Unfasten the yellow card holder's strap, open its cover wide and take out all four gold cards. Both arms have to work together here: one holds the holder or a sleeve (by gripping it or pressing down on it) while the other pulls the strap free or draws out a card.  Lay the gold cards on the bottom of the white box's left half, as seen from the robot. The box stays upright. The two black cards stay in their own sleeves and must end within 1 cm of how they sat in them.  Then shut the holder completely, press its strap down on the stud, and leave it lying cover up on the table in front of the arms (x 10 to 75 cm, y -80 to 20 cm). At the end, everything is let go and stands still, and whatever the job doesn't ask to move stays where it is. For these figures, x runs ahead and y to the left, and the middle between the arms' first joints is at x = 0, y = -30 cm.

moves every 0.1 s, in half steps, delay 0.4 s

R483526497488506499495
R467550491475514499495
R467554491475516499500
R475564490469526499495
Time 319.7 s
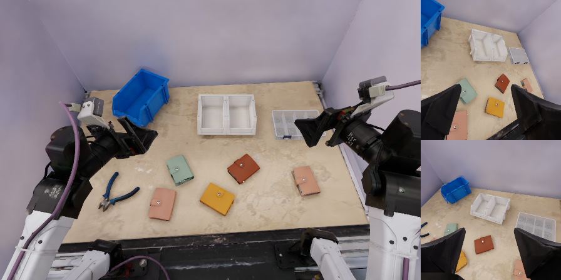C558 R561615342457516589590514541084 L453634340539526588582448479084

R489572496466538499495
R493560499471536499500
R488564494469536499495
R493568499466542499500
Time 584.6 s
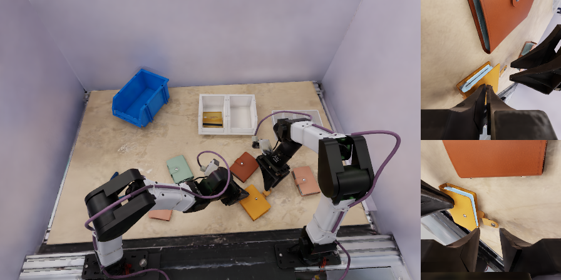C558 R550707331460587471571550549033 L531708325562567542554425539000

R466474465491506500500 L496508497
R465482464489506501500 L496508497
R468488466489506501500 L496508497
R475494470487506502500 L496508497
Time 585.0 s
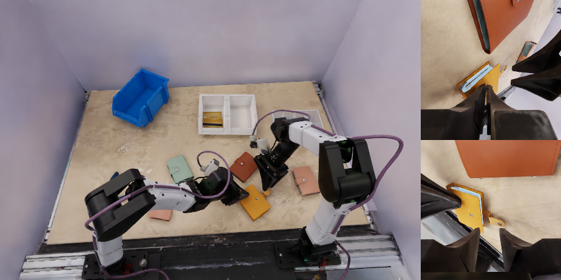C558 R548704330460587472571549550033 L531708325562567542554425539000

R476498469487506502500 L496508497
R476500469487506502500 L496508497
R473502466488506503500 L496508497
R473502466488506503500 L496508497
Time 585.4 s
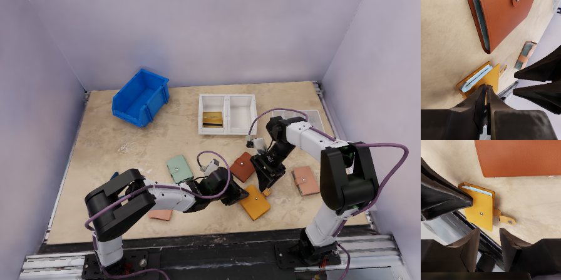C558 R544701328461588473572548551033 L531708325562567542554425539000

R476504467488506503500 L496508497
R479506475491506504500 L496508497
R483506477491506504500 L496508497
R484506481493506503500 L496508497
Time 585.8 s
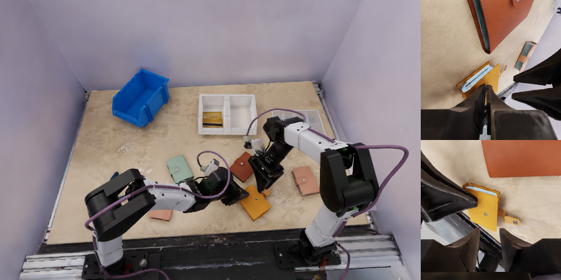C558 R542700326461588472572548550033 L531708325562567542554425539000

R483506484493504503500 L496508497
R484508485493504503500 L496508497
R486508485493504503500 L496508497
R488508488493504503500 L496508497
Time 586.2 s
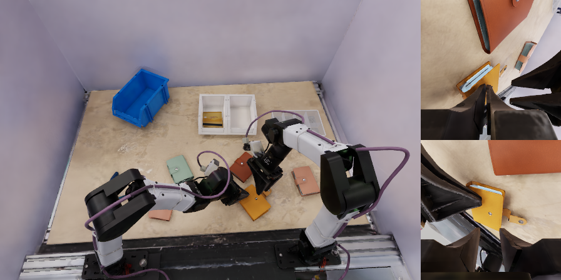C558 R541700324461588471573548549033 L531708325562567542554425539000

R492506493495502503500 L496508497
R495504498 L496508497
R497504499 L496508497
R499504498 L496508497
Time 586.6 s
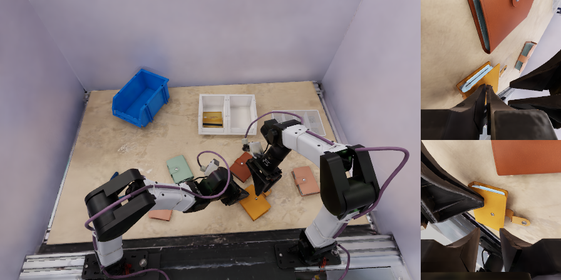C558 R540700323461587470573549548033 L531708325562567542554425539000

R501504497 L496508497
R503504496 L496508497
R504504498 L496508497
R504504498 L496508497
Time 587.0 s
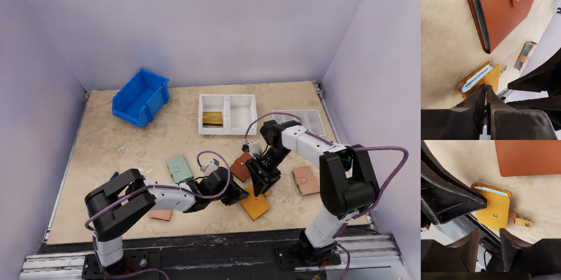C558 R539700323459586470573551547033 L531708325562567542554425539000

L496508497
L496508497
L496508497
L496508497
L496508497
L496508497
R525498515496500506506 L496508497
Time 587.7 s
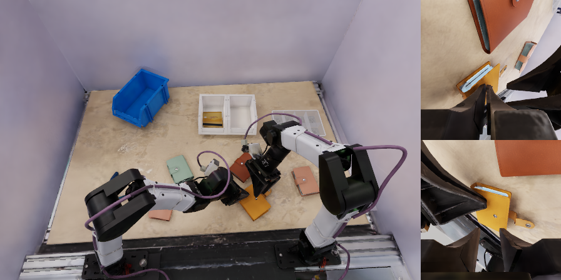C558 R539701322459586469573551546033 L531708325562567542554425539000

R546496531493500512506 L496508497
R543494530493500512505 L496508497
R542498537497498512500 L496508497
R533498531501494511500 L496508497
R529500528501492511500 L496508497
R525508525502494508500 L496508497
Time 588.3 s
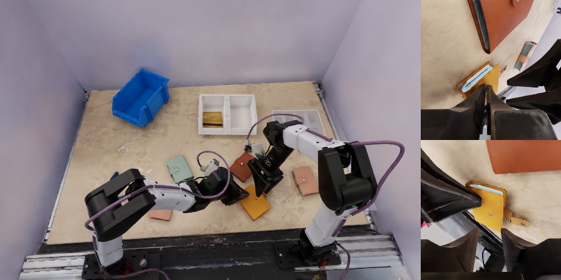C558 R543702324457584467573554543039 L531708325562567542554425539000

R518512518503496505500 L496508497
R509512514504496505500 L496508497
R504510513504496505500 L496508497
R504512513506496504500 L496508497
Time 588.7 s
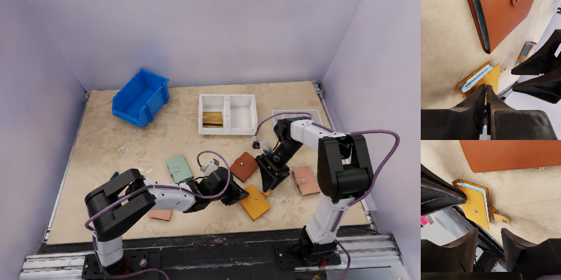C558 R549704328454582465571557541039 L531708325562567542554425539000

R502514513506498504500 L496508497
R502516513505498502500 L496508497
R500518509 L496508497
R501516506 L496508497
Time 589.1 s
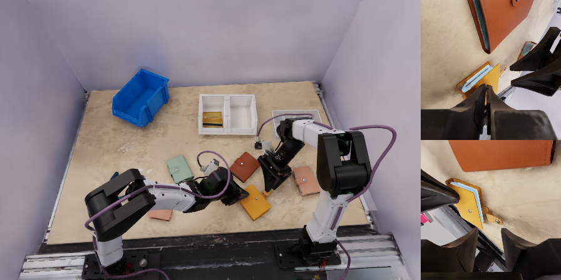C558 R550706329454581464570558542039 L531708325562567542554425539000

R502512504 L496508497
R502506504 L496508497
R502502504 L496508497
R502502504 L496508497
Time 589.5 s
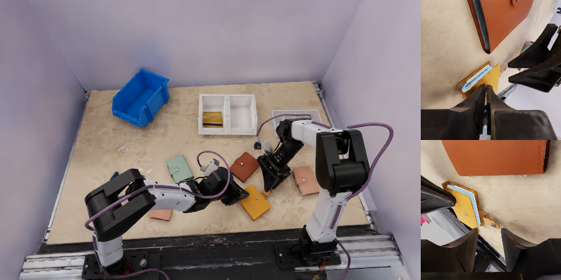C558 R550709330454581464569558543039 L531708325562567542554425539000

R502500504 L496508497
L496508497
L496508497
L496508497
